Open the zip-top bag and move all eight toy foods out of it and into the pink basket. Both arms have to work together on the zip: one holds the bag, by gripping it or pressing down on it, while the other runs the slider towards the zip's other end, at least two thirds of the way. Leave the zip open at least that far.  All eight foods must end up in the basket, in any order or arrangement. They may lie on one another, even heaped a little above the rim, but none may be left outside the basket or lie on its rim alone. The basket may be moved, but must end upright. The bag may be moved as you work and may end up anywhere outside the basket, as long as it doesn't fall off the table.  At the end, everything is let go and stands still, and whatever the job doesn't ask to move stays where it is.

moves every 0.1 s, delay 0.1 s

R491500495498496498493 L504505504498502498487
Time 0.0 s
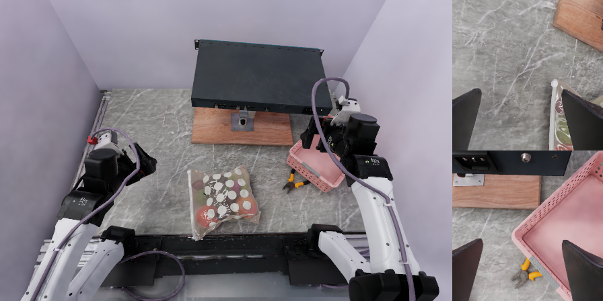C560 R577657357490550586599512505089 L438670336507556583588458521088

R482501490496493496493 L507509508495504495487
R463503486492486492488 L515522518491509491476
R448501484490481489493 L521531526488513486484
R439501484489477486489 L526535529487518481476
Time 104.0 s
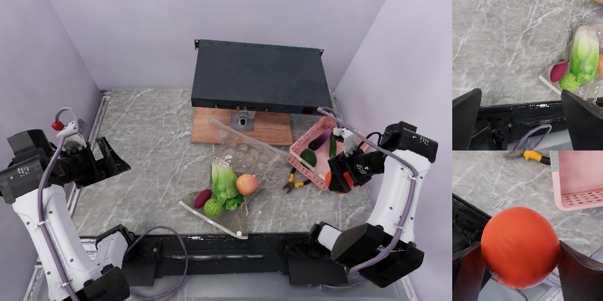C560 R590667320468590529582512555073 L427652322526572565589456513088

R531521564498511510490
R520522565497507509490
R505525555498502507490
R493527548498499505490
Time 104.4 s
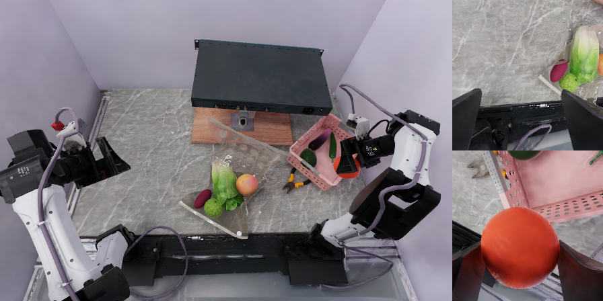C560 R604676338463589526588525541073 L427652322526572565589456513088

R487533531500499504490
R487536521501501503490
R489541513502502503490
R489544509501502503490
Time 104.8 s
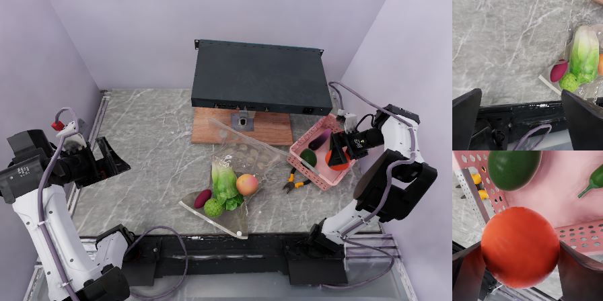C560 R603686347461589523586527543073 L427652322526572565589456513088

R490539509502501503490
R491532509502501502490
R493520508502501502490
R493511506502501503490
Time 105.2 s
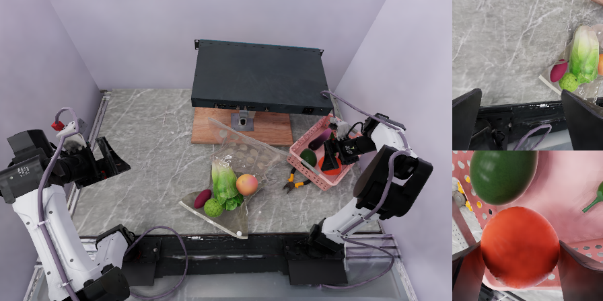C560 R601696348461589523586527543073 L427652322526572565589456513088

R493507503501501503514
R492506500500501504514
R492506498499501504513
R491506497499501504500
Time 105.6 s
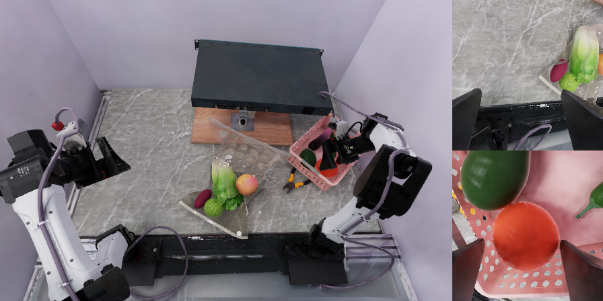C560 R602697350462589526587525543085 L427652322526572565589456513088

R492505497498501504500
R494503498499500503500
R496501500
R498501500
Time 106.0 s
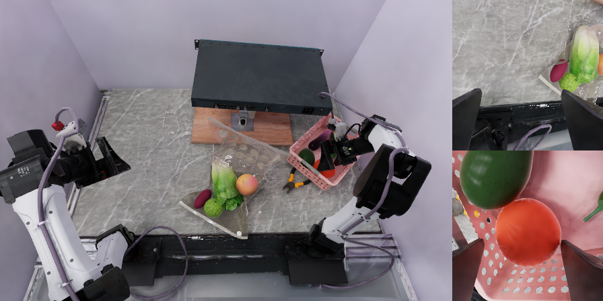C560 R600699350459588525586528542086 L427652322526572565589456513088

hold
hold
hold
hold
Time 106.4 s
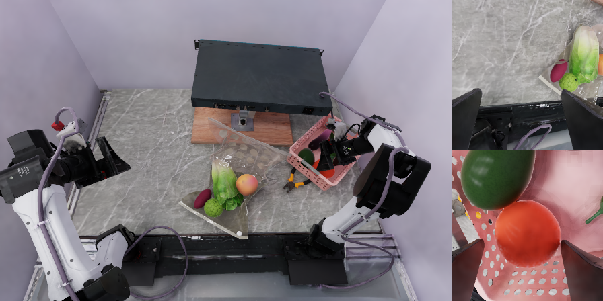C560 R599699350459588525586529542086 L427652322526572565589456513088

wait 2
R502489498
R504478497
R507461496500501499500
R511446496
R512433487505510496500
R512426475507519494500
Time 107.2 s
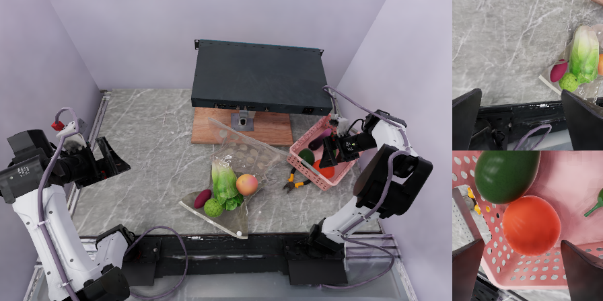C560 R600691350458588524586530541086 L427652322526572565589456513088

R499422460508526491500
R487420454509528489500
R468433452507524487500
R455448452504521487500
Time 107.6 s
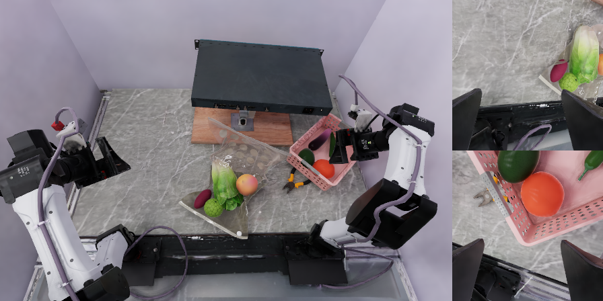C560 R599668341472586542595519526086 L427652322526572565589456513088

R449469458500515488500
R454483464498513489500
R465493473497513489500
R472497480498513489500
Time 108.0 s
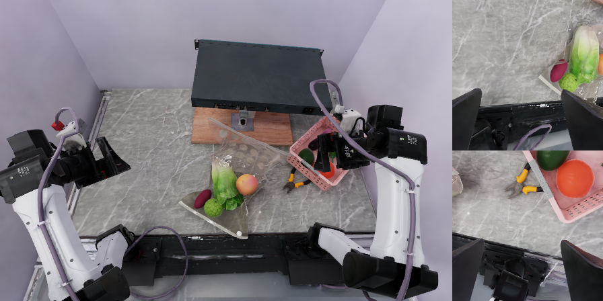C560 R579656329482586547597508523086 L427652322526572565589456513088

R477498486500513489500
R478498489502512489500
R478498492504512489500
R476499494505511489500
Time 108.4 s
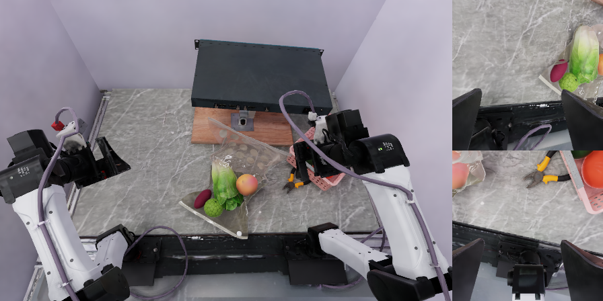C560 R565657322487589543597502526086 L427652322526572565589456513088

R471501498506510488500
R465502501507509487500
R454504504510507487500
R444505507513505487500
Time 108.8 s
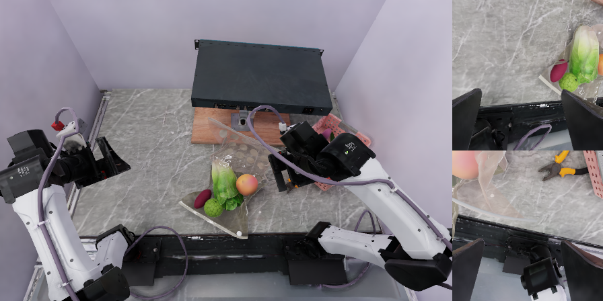C560 R553660317494592540595493530086 L427652322526572565589456513088

R437509511515504489500
R434512515516503490500
R433517521517503492500
R430520526518501494500
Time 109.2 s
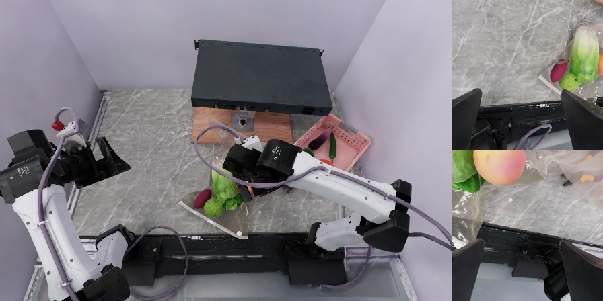C560 R533668314507591540590477536086 L427652322526572565589456513088

R432523530518500497500
R436526532517500499500
R448524533516501501500
R457521533515502502500
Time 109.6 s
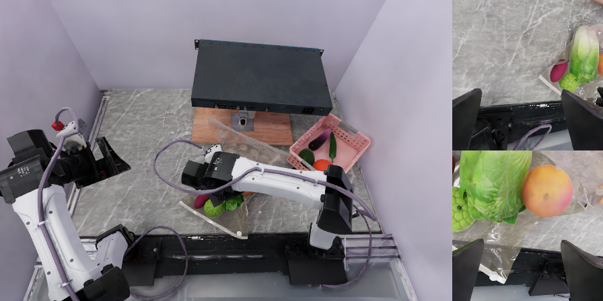C560 R511682318516587546586465538086 L427652322526572565589456513088

R470514531514502503500
R478509529513502504500
R486499525512501504500
R492492522512501503500
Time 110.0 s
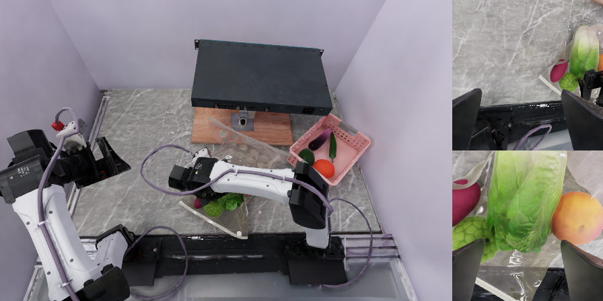C560 R503692321516586549586463537086 L427652322526572565589456513088

R496489519511501502500
R499489517510501500500
R501489517510501500500
R501489517510501499500
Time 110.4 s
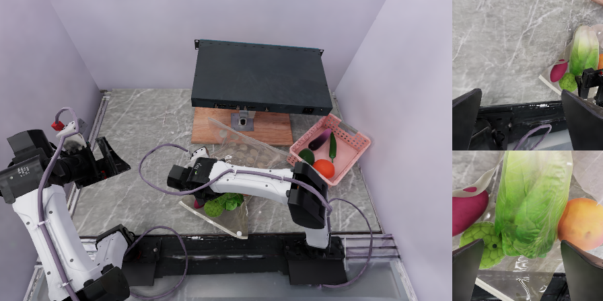C560 R501692322514585550586465536086 L427652322526572565589456513088

R500490515509501500500
R500491513507501500500
R499492510505501500500
R499494507503501501500
